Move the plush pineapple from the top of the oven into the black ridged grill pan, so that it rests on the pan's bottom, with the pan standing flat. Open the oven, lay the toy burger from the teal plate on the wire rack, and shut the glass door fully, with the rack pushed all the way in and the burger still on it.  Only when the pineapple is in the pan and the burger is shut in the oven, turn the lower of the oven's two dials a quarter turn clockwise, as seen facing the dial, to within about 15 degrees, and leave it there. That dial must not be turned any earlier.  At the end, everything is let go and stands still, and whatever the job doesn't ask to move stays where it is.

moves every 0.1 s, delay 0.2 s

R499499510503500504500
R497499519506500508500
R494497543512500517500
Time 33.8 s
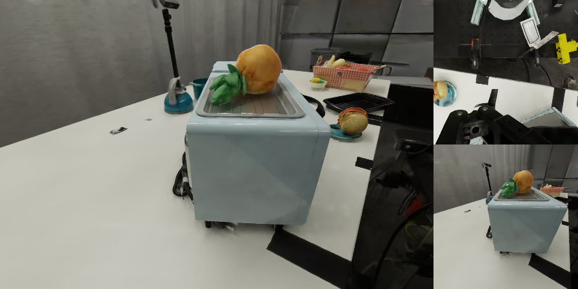C530 R591475331515597481456490411088e686410287

R494497562518499524500
R496496571521498528500
R498496571522498529500
R500497554518498524500
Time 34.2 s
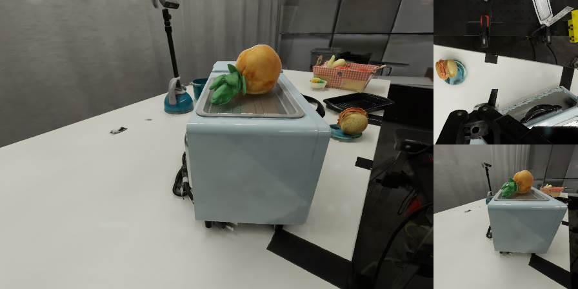C530 R587474343501600492456493411088e688413285

R500499538514498518500
R501500521510498511500
R500501512507498506500
R501501507505498503500
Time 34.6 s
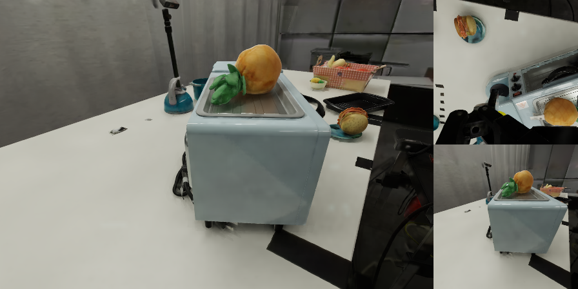C530 R586473359479598507457497410088e695420280

R501500506504498502500
R501500506503498502500
R502500506503498501500
R502500504
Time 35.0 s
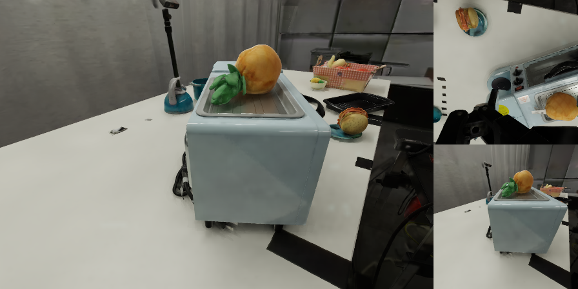C530 R586473360476597509457498410088e696422279

R502500503
hold
hold
hold
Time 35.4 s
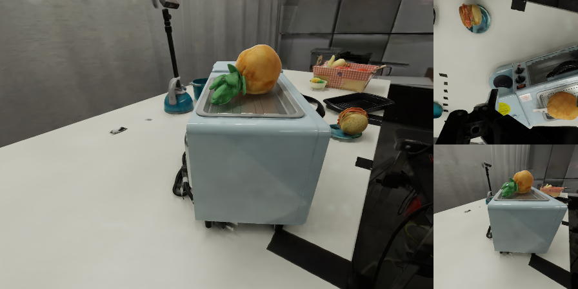C530 R586473361475596511459500409088e697422279

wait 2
R499500501501499500500e498498499
R496498504503497497500e491492498
R491495508506493494500e479483497
R484493512509489490500e464472496
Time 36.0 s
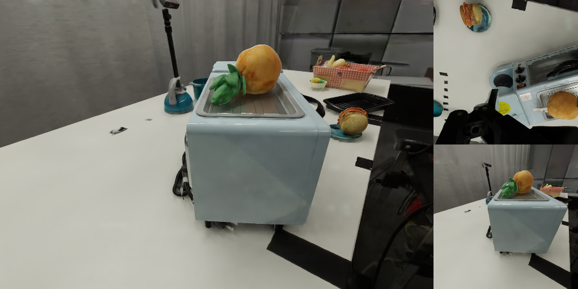C530 R587473361475596512460501409088e696422278

R475491516511484485500e447460496
R463492518511478481500e431451501
R450497518509473478500e417446508
R435506514506468477500e406445517
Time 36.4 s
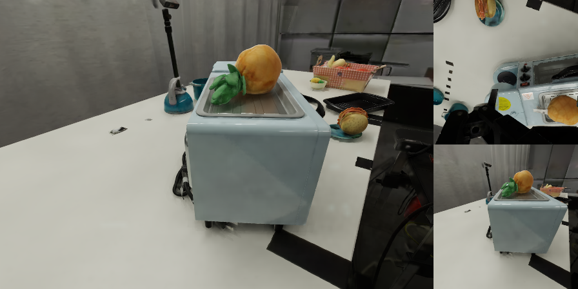C530 R585472363479596518469511406088e693420277

R423517509502463476500e399448527
R414528503498459477500e397454537
R407538496493456479500e399462547
R404545487489455482500e405471554
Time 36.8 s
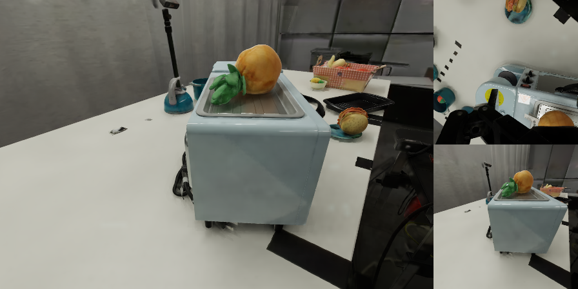C530 R570473368495596527508528404088e669406278

R404548479485456486500e413480560
R407548472483457491500e423488562
R413544466481460495500e434495562
R421537464480465498500e445500558
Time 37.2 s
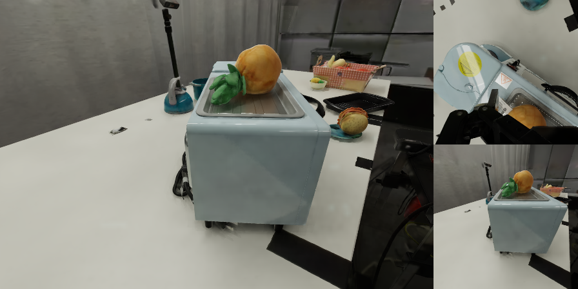C530 R546487365504597522554517418088e645398289

R431528464481470501500e456503552
R443519468483477503500e467504544
R457510474487484503500e477504532
R471504481490491503500e486503521
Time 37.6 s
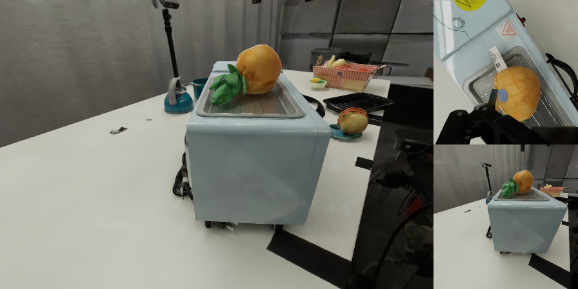C530 R527498357503599510581503441088e630397303

R480499485493496502500
R486497487494499502500
R488496487495500502500
R490496487495500502500
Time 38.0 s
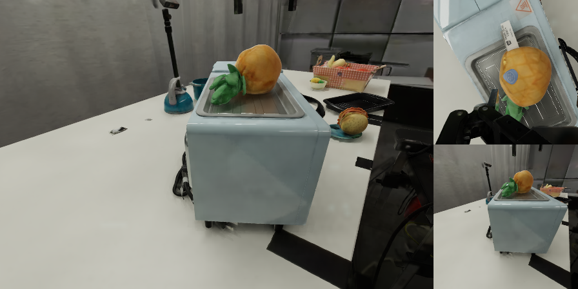C530 R521501355502600504586501449088e626398309

R490497486496500502500
R492498489496500501500
R495499493
R498500497
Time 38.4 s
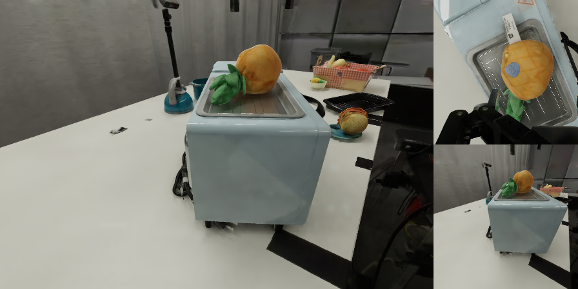C530 R519500353500600502586501450088e625398309

hold
R502500500
R503499499
R503499499
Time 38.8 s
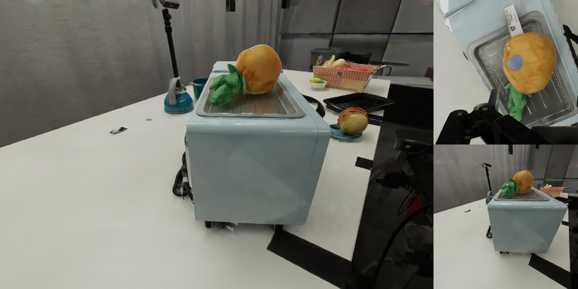C530 R518500352499600500586501449088e625398310

R502499499
R502499499
hold
hold
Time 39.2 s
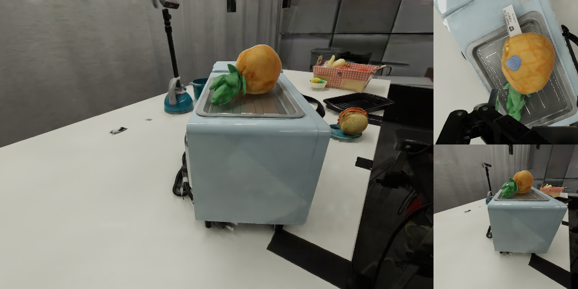C530 R518500351500600499586500449088e625398311

hold
R500508500
R500517501
R499537501501501500500
R499556502
R497564503
R496565503502502501500
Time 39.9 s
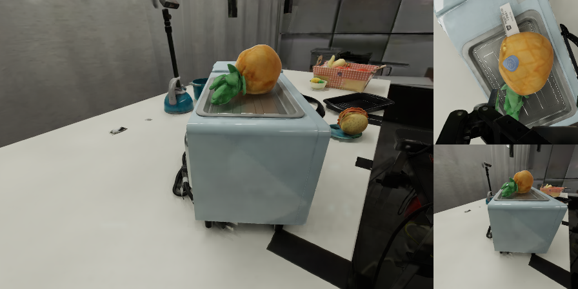C530 R519502351501600498586498450088e624398311

R495554502502502501500
R494542501502502502500
R494529501503502502500
R494520501503502502500
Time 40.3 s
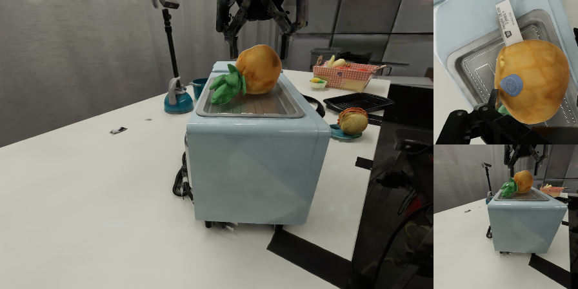C530 R519520351502600497587497450088e620400320

R495513501504502502500
R496509501504502502500
R496507501504502502460
R497507500504502502460
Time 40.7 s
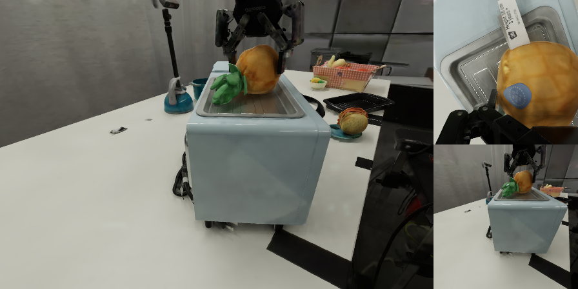C530 R519525351502600497586497450088e618402324

R497507500504502502460
R497507500504502502460
R498507500503501501460
R500506500502501501460
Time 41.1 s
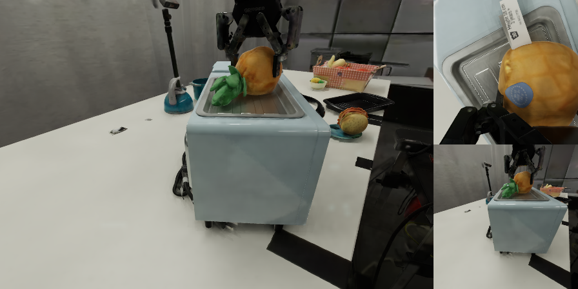C530 R518525352501600498586498449075e618402324

R501506500
R502506500
R502506500
R502506500
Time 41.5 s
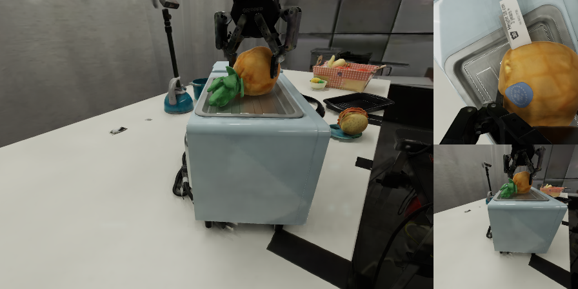C530 R517525352500600500586500448075e618402323

R502506500
R502506500
R502506500
R502506500
R502506500
R502506500
R502506500
R502506500
R502506500
R502506500
R502506500
R502506500
R502506500
R502499500
R502492500
R502474500
R502457500
R508445503
R514438507499500499490
R535451523499503498490
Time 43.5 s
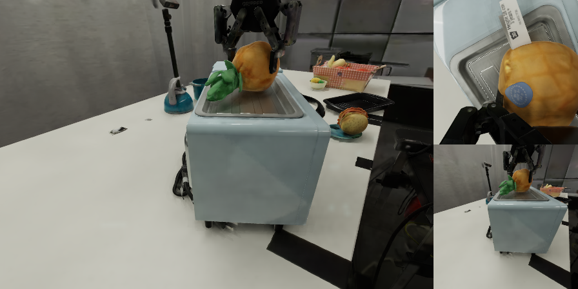C530 R517521352499600501585502447075e619401321

R553467537498506498490
R569483548498508498490
R579493553497510499490
R582497552497510499490
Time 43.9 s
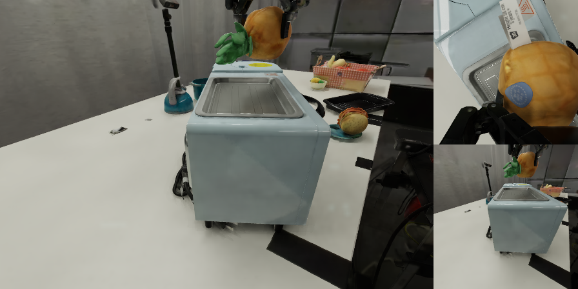C530 R524509360499600502582502443075e625398312

R581497550498510500490
R578496548498510501490
R576496547499510501490
R573498547499509502490
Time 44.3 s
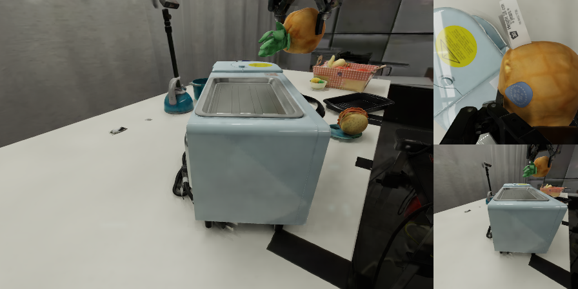C530 R547510378501600501574500432075e630397307

R571499548499509502490
R569506549499509502490
R567511550499508502490
R565521550499506502490
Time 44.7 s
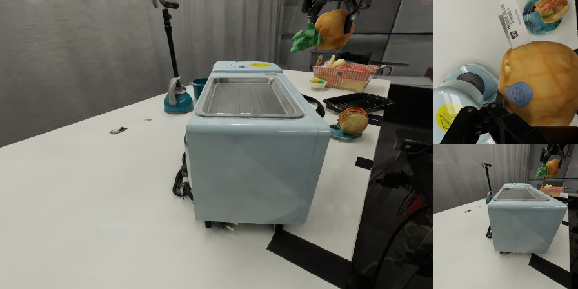C530 R570511394502600501564499424075e633396306

R563530551499505501490
R562539551499504501490
R560544552499504500490
R560546553499504501490
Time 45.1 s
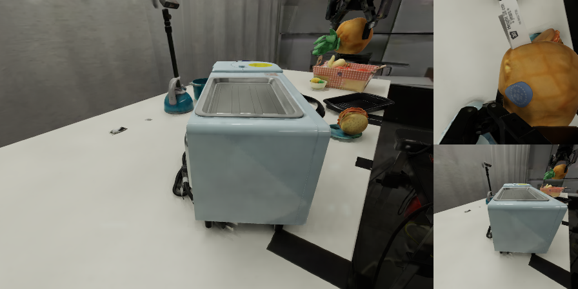C530 R591517409500600501556501417075e635397312

R559546555499504501490
R559544557498504501490
R559543560498504501490
R559544562498504501490
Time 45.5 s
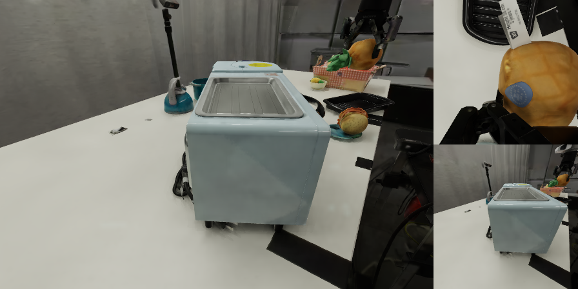C530 R608529420501600501550501414075e636398325

R560545563499504501490
R557544560499504501490
R555543558499503501490
R542533548
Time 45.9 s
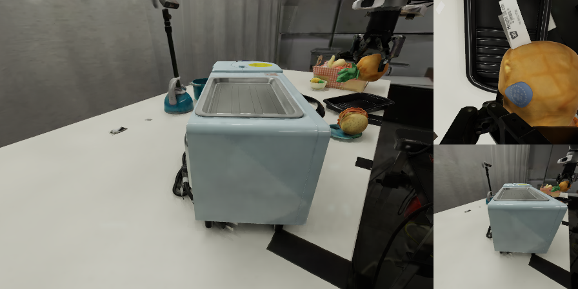C530 R629544437501600501543500410075e641406344

R531524539499500501490
R516513527
R507504518
R502498512
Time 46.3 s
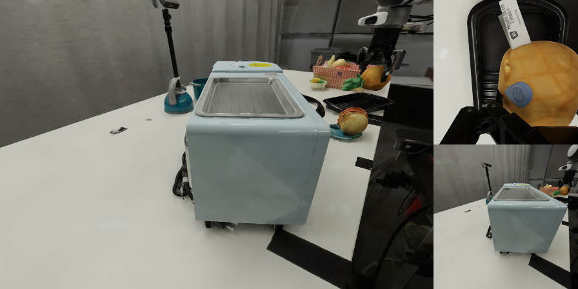C530 R642554448501600500539499408075e645414357

R502496508
R502496505
R502498501
R501500498
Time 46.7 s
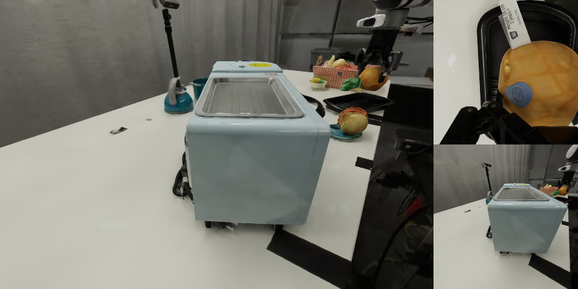C530 R643555452501600501540501408075e645416360

R500501497
R499501497
R498501498
hold
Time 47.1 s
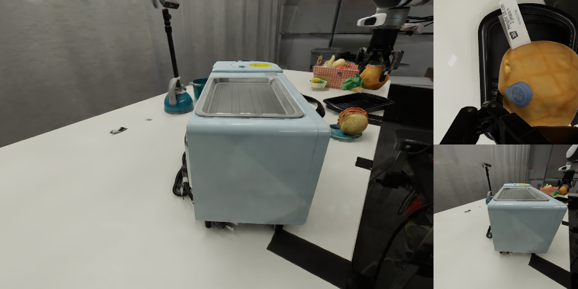C530 R644554452501600500541500409075e646416360

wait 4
R500508501
R500516502
R500534503
R501549505
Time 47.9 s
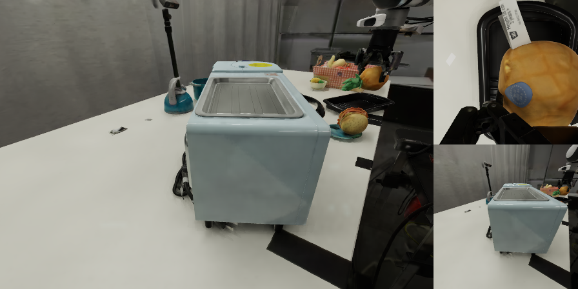C530 R643555451500600499541499409075e646417361

R501550507
R502545508
R503531509503500499490
R504519509504500499490
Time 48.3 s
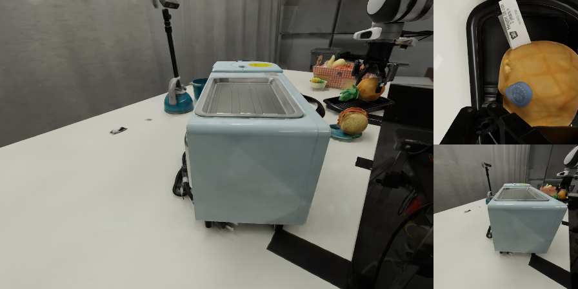C530 R643566450499600497541498409075e647421366

R504508509504500498490
R504503508504500498490
R504501507503500498514
R504502506503500498513
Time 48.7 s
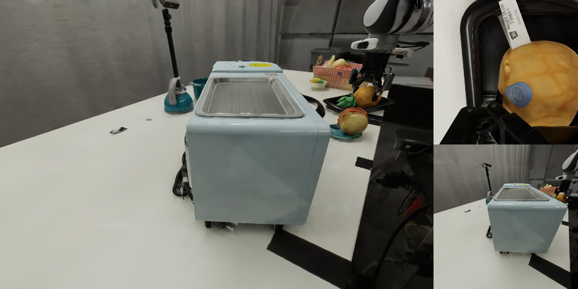C530 R643572451498600497540498409075e647426369

R504502505503500498513
R504503504503500498507
R503503503
R501502501
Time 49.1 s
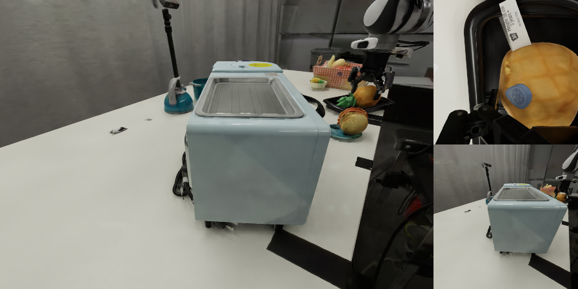C530 R643572452499600498541499409088e647426369

hold
R498500499
R498499498
R499499498
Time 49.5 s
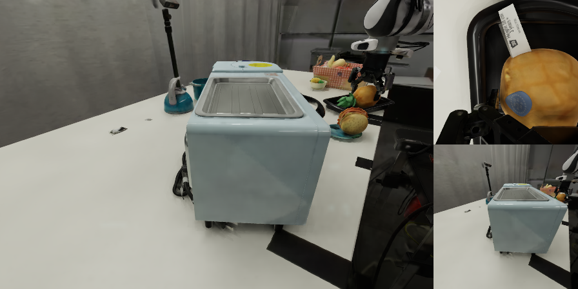C530 R644573453500600500541500409087e647426370

R500499498
R501499498
R501499498
R501499498
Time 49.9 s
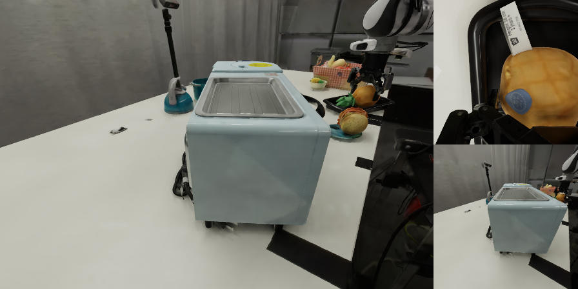C530 R643573453500600500540500409087e646426370

R500498499
R500498499
R500498500
R500498500
R500498500
R500498499
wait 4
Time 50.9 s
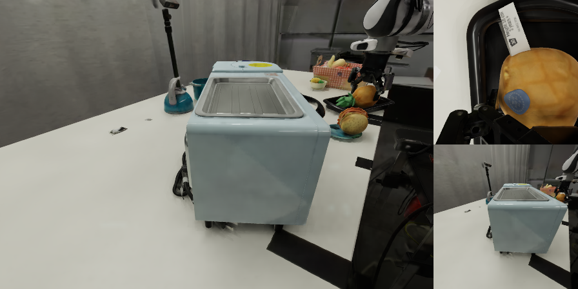C530 R643573453500600500540500408087e646426370

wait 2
R500490500
R500480501
R500457500
R500437498
R499422494
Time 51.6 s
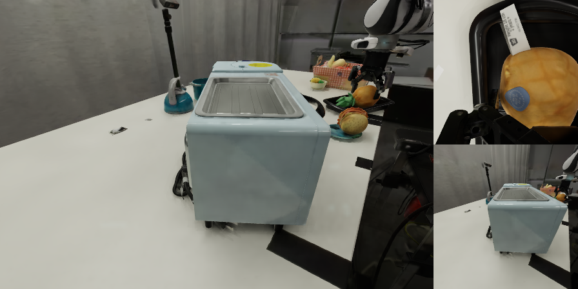C530 R644571453500600501540501409087e646424368

R497414492
R484422482497501499460
R471434473497503498460
R450454460497505495460
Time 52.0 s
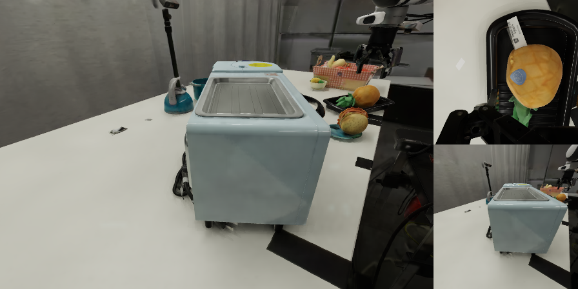C530 R644550455502600502541501409086e645415359

R436468451497506492460
R427477445497506490460
R424479442498507489460
R427479443499507488460
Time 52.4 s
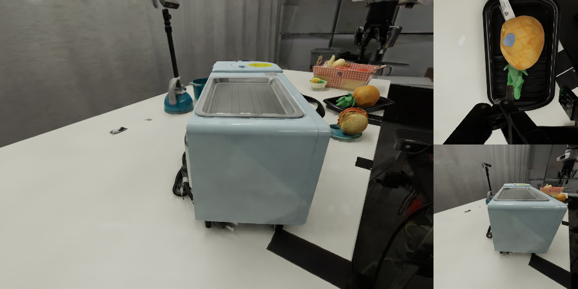C530 R631535446507600501536498407050e640406346

R430477445499508488465
R432476447499508488475
R432476449500508488485
R431476451500508488495
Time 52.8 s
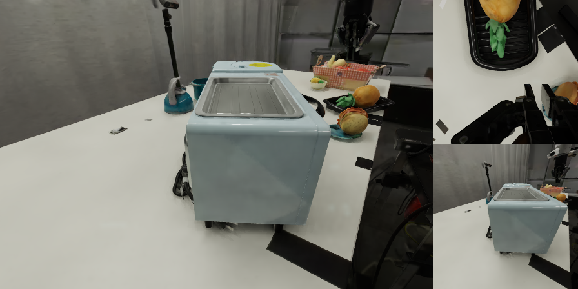C530 R607530429519598499530494405011e634402336

R430477451500508487500
R431478452500508487500
R431480452501508487500
R435485449501508487500
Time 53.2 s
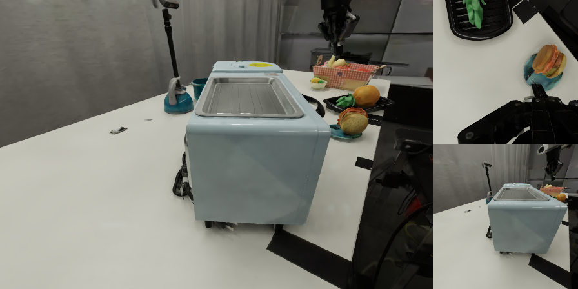C530 R586524413530595499522492403000e628401330

R438490446501508486500
R444497440500509485500
R447502436500509485500
R453508431500509484500
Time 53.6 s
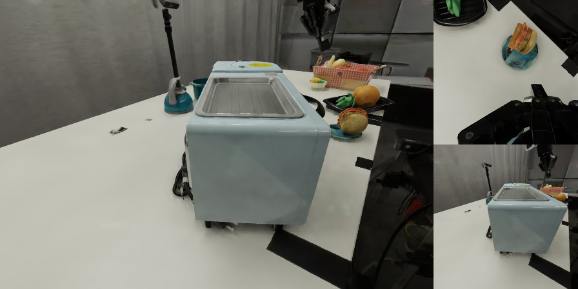C530 R568518395542591500513493401000e623402328

R457511427501509484500
R460513423501509483500
R461513421502509483500
R462512423502508484500
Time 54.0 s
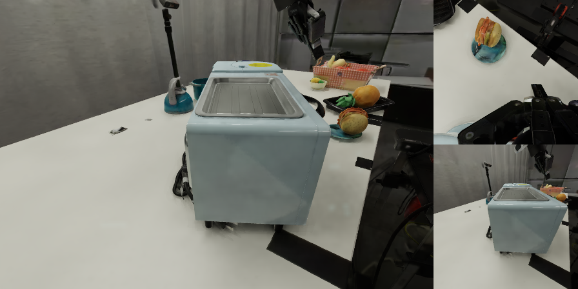C530 R557520372555583498504496400000e614405330

R463511425501508484500
R469509441499507487500
R474507455498507490500
R481504474496506493500
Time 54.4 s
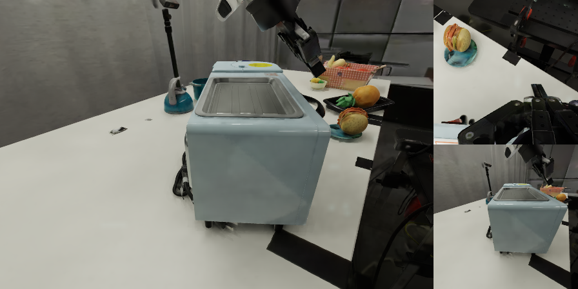C530 R548523350567574500498502400000e604410331

R487500485495505496500
R490498491494504497500
R492496492495504498500
R493496491495503498500
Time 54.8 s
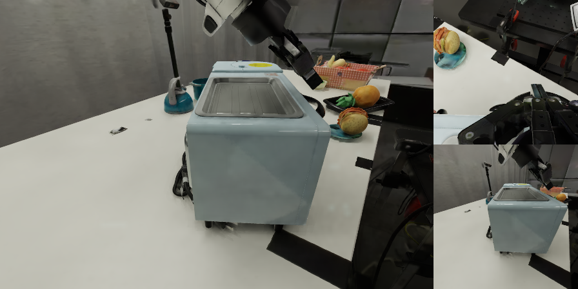C530 R545526343571571500496504400000e598415333

R494497491495503498500
R494498492495503498500
R494499494496502499500
R496500497
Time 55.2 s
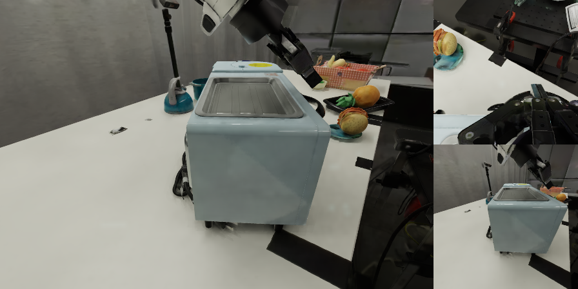C530 R544525342571570497493503400000e597416333

R498500498
hold
hold
hold
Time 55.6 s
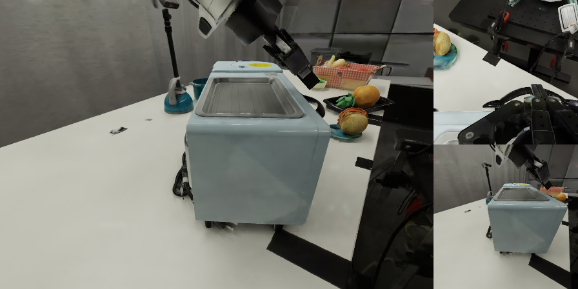C530 R542525341572569494491500400000e595417334

R501499501
R501499501
R502499502
R502499502
R502499502
R502499502
R502502502
R503505502
R506511502
R508518502
R509523502
R507527502
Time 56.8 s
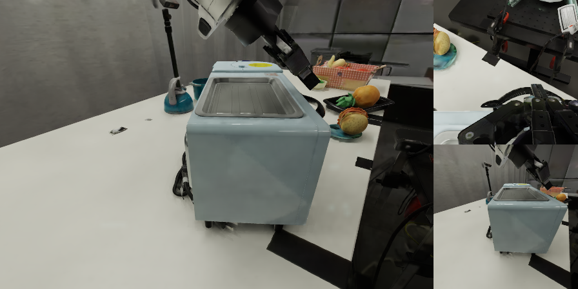C530 R543525341572569494492499400000e595417334

R507525502
R508522502501499504500
R515520502502499510500
R522518502502499515500
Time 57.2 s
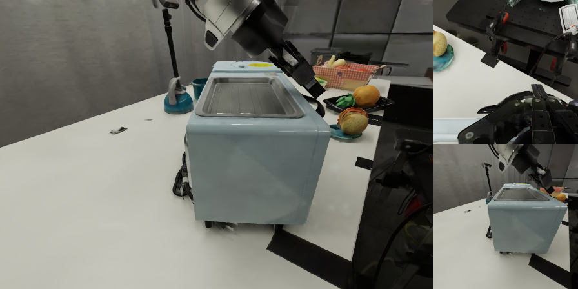C530 R545529340573568493492499400000e595418335

R533519501503499521500
R542520499503500525500
R547526498504500528500
R549532498504500529500
